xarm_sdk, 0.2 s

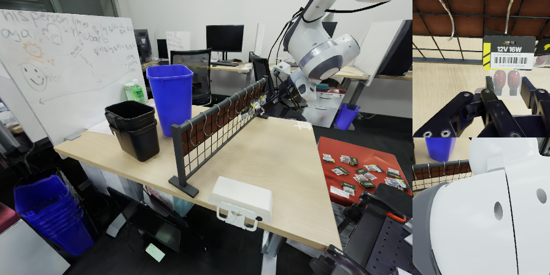R 619 -91 168, 62 21 -75, 32 -95 0, 37. Camera 229 513 460, 67 -51 -54, -61 -79 -1
arm.set_servo_cartesian([619.1, -91.2, 167.8, 179.7, -41.1, 18.9])
arm.set_gripper_position(357)

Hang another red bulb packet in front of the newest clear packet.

arm.set_servo_cartesian([625.1, -92.1, 162.4, 179.9, -41.2, 18.7])
arm.set_gripper_position(252)
